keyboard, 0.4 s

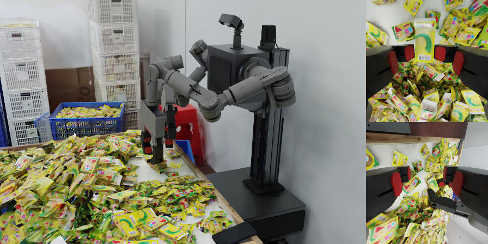R -63 732 1721, 8 73 -67, 13 -68 -72, 106. L -147 780 1606, -4 99 16, 42 17 -89, 24. Camera 883, 0 34 94, 100 0 0

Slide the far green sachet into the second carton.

R> d25 f27 s55 i5 q8 j2 x1 L> a3 f42 s5 e4 x9
